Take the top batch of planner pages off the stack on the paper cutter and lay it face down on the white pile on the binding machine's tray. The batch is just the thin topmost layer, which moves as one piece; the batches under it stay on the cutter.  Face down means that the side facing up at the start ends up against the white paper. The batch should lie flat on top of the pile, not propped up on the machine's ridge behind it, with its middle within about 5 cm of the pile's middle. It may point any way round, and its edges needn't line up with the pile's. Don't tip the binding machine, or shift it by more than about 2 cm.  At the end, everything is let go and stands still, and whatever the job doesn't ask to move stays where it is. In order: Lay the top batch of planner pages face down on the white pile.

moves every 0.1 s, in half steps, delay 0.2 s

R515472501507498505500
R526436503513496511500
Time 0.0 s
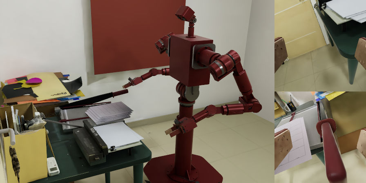C520 R469691797412536469480531593074e601667846 L541693601413537468480532593074e674667642

R533432497516494521500
R535434492519494530500
R519462494544488531500
R503488499567482527500
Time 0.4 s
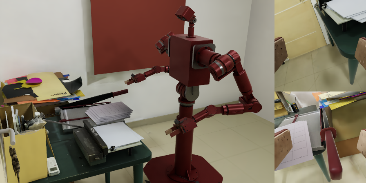C520 R475681797410529469473516595074e606662848 L541693601413537468479532593074e674667642

R496490499585476531500
R496490501590476533500
R496490501590476533500
R496490499586476532500
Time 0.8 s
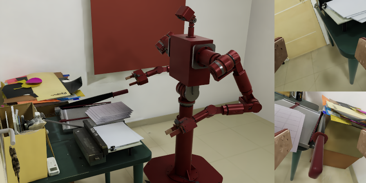C520 R478679796409527469460456580074e610659848 L541693601413537468479532593074e674667642

R498490499573480527500
R497490501558484523500
R496490501527492512500
R496490501e502504490
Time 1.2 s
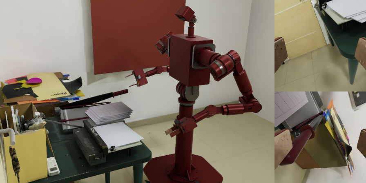C520 R477678796409526469465411529074e610659847 L541693601413537468479532593074e674667642

R498490499
R498490499
R496492501
R496492501
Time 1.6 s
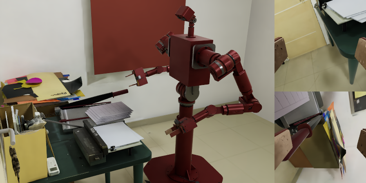C520 R477678796409526468466408522074e610659847 L541693601413537468479532593074e674667642

R498494499
R500496500
hold
R499504491e502504490
R503522467495500502500e503510475
R511542436490500505500e502516465
R518558409488500504500e498522452
R530568389490500503500e497526445
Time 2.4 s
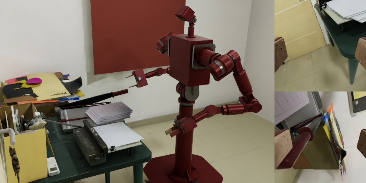C520 R478681791408523468469408524074e610661843 L541693601413537468479532593074e674667642

R540568378493502502500e495526443
R551564378500502500500e493522444
R553554390503500499500e492518452
R547540413503498497500e494514464
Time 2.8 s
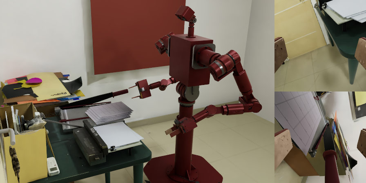C520 R485695767407520467471408528074e610666833 L541693601413537468479532593074e674667642

R530522447504500499500e495508479
R511508481e498504493
hold
hold
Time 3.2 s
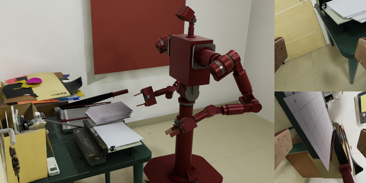C520 R494703751408521467470408525074e608669826 L541693601413537468479532593074e674667642

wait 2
R499506497e494504498
R493520485505502504500e477518492
R484536473513504511500e454536481
R477544464517506517500e435546474
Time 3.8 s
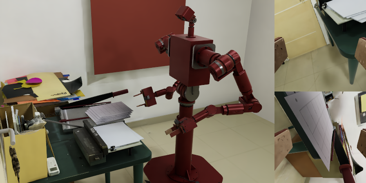C520 R493704750407521468471407524074e606670825 L541693601413537468479532593074e674667642

R471540462521506523500e424548470
R467530467524504528500e420544469
R468520476524504528500e426534471
R472510483520504522500e439526475
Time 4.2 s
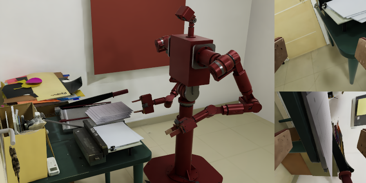C520 R489713743404511475485402511074e593679820 L541693601413537468479532593074e674667642

R482502491512502515500e461514486
R492500497504500506500e485506495
hold
hold
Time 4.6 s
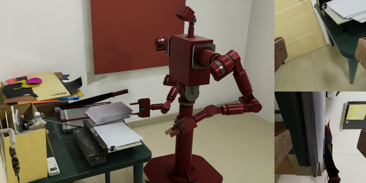C520 R483715740403500478500400499074e582684815 L541693601413537468479532593074e674667642

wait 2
R502500501
R504500501
R506498502
R505500504
R503500503
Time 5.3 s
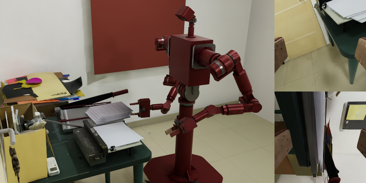C520 R484716740403501477500400499074e582684815 L541693601413537468479532593074e674667642

hold
hold
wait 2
R500500500500500500460
R500500500500502500460
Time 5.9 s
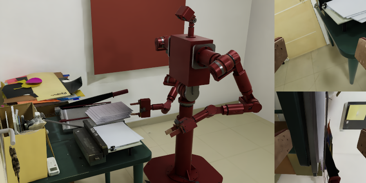C520 R484716741403501477499400499074e582684816 L541693601413537468479532593074e674667642

R500500500500500500460
R501500498500500500463
R500500500500500500487
R500500500500500500492
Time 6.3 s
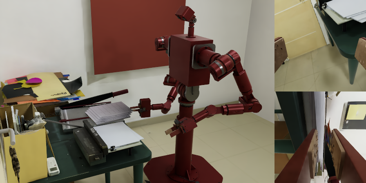C520 R484716741403501478500400499011e582684816 L541693601413537468479532593074e674667642

R500500500500500500492
R500500500500500500492
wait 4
R501474498497498508492
R500446494495494513492
R498426489493492514492
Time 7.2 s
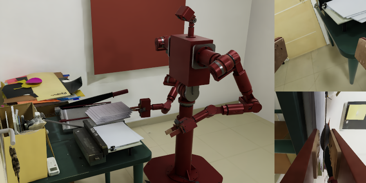C520 R485715741403499477501400499009e582684816 L541693601413537468479532593074e674667642

R498414487488492515492
R498412476483490513492
R497414467478488509492
R496418454472484507492
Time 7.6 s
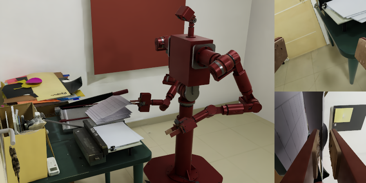C520 R484698738405487472511401507009e581684820 L541693601413537468479532593074e674667642

R493422442470482506492
R491430433470482500492
R491440426471480492492
R490442422473478488492
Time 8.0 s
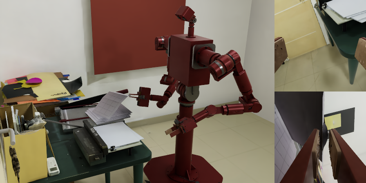C520 R483681727409477465513405529009e576686818 L541693601413537468479532593074e674667642

R490442422474478489492
R491442420474478489492
R491442420473478486492
R491444424474478484492
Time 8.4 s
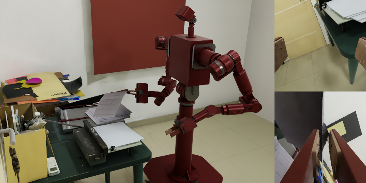C520 R481669710414476455498413549009e570687809 L541693601413537468479532593074e674667642

R491446426474478484492
R491450431474478484492
R494452436474480484492
R495460445475480482492
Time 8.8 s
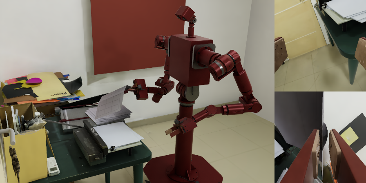C520 R480656693420476446478426564009e565686799 L541693601413537468479532593074e674667642

R494466453475480480492
R496474464475482480492
R498478471473484480492e466498490
R497490486466486471492e467500498
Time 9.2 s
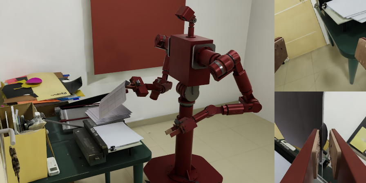C520 R478648682425476439458445572009e559684791 L541693601413537468479532593074e674667642

R499496497458484463492
R500500500449482458492
R500502500443482452492
R500500500440480448492
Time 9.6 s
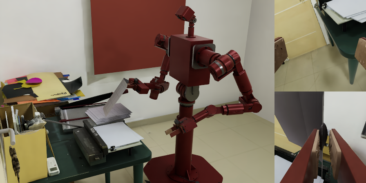C520 R478647679427477436439482577009e553684790 L541693601413537468479532593074e674667642

R500500500435478444492
R499498502434478442492
R500498500432478441492
R500500500433478444492e468498505
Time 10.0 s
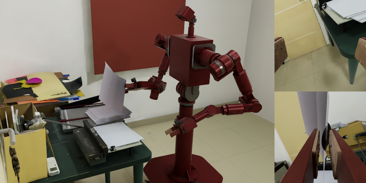C520 R478647679426477436434546559009e548684792 L541693601413537468479532593074e674667642

R498500499436478447492e470498506
R498500499441480451492
R500500500448484455492
R500500500458486463492
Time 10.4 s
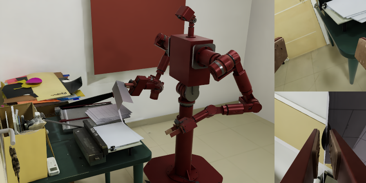C520 R478647679427476436460591512009e543684793 L541693601413537468479532593074e674667642

R500500500468488471492
R499500502484494486492
hold
hold
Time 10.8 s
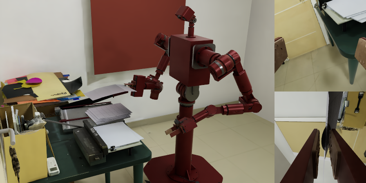C520 R477647679427476436485597482009e541684793 L541693601413537468479532593074e674667642

hold
hold
hold
hold
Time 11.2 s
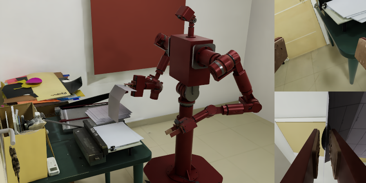C520 R477647679427476436485597481009e541684793 L541693601413537468479532593074e674667642

hold
R500510494e501500496
R506540479505500493492e504498489
R512578462509498488492e509496482
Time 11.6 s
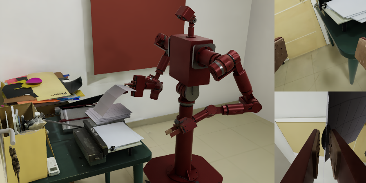C520 R478647679427476436485597481009e541684793 L541693601413537468479532593074e674667642

R518608451510496484492e513494477
R522628451513498481492e515492471
R527636455515500482492e516490468
R528634463514500486492e518490468
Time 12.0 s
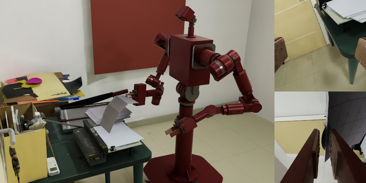C520 R480667671426488434495599487009e543683789 L541693601413537468479532593074e674667642

R526628475513500488492e519490471
R524612486514500490492e516490474
R520590492512502491492e513490477
R511564498508502495492e511492481
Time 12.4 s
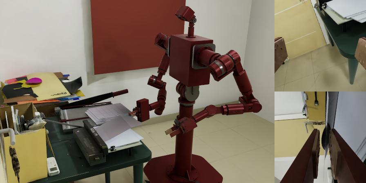C520 R486695664425503434507600497009e547681783 L541693601413537468479532593074e674667642

R506536500e508496490
R502512501e501498496
R500502500
hold
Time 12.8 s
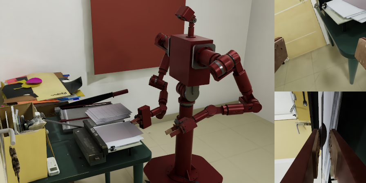C520 R488707664425509435510599501009e549680779 L541693601413537468479532593074e674667642

hold
hold
R500502500502500501540
R500502500502500501540
R500500500498500499540
